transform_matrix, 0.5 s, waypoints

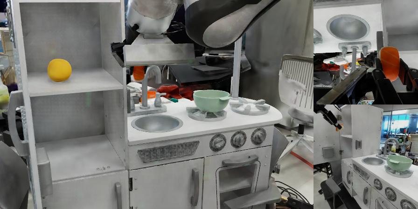R 644 165 220, 64 -28 -72, 40 92 0, 28. Camera -6 618 376, 75 -59 -30, -62 -79 0
matrix: -0.659 0.397 0.639 0.644 0.282 0.918 -0.279 0.165 -0.698 -0.004 -0.716 0.220; gripper: 0.028

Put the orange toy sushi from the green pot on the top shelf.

matrix: -0.609 0.352 0.711 0.691 0.227 0.936 -0.269 0.228 -0.760 -0.003 -0.650 0.219; gripper: 0.000
